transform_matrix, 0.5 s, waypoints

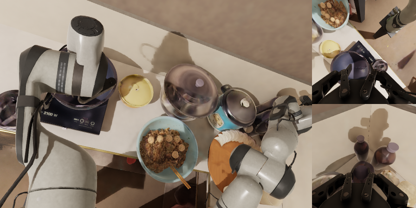R 681 -814 320, 42 -39 -82, -68 -74 0, 45. L 429 291 430, 0 0 -100, -73 68 0, 64. Camera 76 227 1175, 44 -26 -86, 13 -93 34
right matrix: 0.607 -0.675 0.419 0.681 -0.554 -0.738 -0.386 -0.814 0.570 0.002 -0.822 0.320; gripper: 0.045
left matrix: -0.682 -0.732 0.004 0.429 -0.732 0.682 -0.001 0.291 -0.002 -0.004 -1.000 0.430; gripper: 0.064

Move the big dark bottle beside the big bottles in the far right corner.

right matrix: 0.585 -0.701 0.407 0.674 -0.576 -0.713 -0.400 -0.821 0.571 0.000 -0.821 0.315; gripper: 0.006
